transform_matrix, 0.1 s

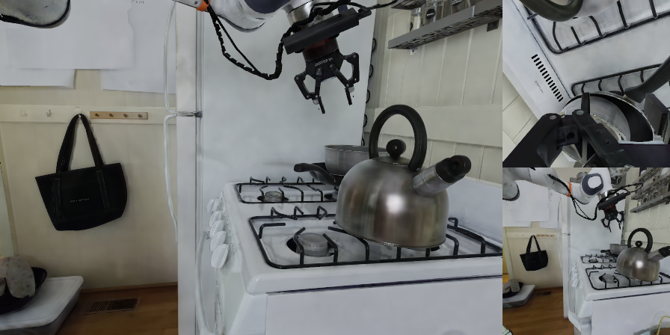R 566 -538 287, 34 -28 -90, -14 93 -34, 56. Camera -108 -661 251, 88 44 -17, 45 -89 4
matrix: -0.929 -0.137 0.343 0.566 -0.241 0.929 -0.282 -0.538 -0.280 -0.345 -0.896 0.287; gripper: 0.056

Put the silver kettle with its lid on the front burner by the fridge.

matrix: -0.871 -0.352 0.342 0.499 -0.477 0.773 -0.419 -0.599 -0.117 -0.528 -0.841 0.310
